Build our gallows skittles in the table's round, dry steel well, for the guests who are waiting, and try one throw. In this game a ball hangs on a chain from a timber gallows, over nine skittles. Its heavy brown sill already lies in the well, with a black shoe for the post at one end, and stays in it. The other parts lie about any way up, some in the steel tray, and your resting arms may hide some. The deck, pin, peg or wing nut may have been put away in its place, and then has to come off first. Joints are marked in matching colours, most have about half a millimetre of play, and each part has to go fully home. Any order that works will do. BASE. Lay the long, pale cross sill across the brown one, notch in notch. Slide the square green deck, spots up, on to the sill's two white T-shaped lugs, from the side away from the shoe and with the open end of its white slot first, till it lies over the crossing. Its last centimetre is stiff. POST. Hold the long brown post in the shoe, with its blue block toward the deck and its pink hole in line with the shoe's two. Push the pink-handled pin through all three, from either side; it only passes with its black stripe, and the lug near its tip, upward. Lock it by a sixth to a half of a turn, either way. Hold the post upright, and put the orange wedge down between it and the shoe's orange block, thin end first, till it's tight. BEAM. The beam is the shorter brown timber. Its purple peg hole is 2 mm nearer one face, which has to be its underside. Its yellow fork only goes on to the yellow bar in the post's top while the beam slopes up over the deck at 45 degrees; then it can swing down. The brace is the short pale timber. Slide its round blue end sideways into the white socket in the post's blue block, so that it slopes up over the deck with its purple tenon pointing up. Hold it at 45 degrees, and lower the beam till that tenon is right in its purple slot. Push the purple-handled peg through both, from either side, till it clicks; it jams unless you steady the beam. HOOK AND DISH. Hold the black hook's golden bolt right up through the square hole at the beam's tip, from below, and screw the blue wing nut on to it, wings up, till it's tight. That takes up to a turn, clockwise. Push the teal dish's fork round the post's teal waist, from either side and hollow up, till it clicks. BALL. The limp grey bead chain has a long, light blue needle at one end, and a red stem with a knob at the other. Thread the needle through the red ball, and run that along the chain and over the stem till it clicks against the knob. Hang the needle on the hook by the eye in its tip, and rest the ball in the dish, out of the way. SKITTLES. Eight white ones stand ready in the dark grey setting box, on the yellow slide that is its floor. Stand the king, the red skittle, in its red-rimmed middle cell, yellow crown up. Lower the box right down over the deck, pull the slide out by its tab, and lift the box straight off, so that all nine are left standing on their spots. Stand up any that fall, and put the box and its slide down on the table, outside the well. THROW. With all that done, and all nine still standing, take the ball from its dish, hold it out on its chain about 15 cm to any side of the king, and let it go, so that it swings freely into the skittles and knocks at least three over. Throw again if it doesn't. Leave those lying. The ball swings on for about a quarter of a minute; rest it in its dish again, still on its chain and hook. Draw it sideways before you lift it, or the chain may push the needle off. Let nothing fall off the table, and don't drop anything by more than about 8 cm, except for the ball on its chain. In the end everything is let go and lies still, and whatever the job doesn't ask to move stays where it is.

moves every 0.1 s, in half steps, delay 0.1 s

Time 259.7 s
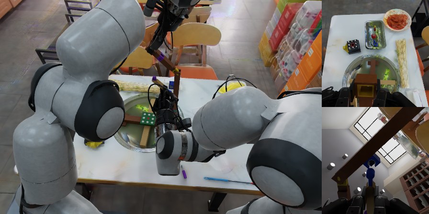C551 R503660404496483599431572509016e556574288 L489623417452587507516500599037e456583318

L516516499
L516514499
L518514499
L520514500498500498490
L522516500
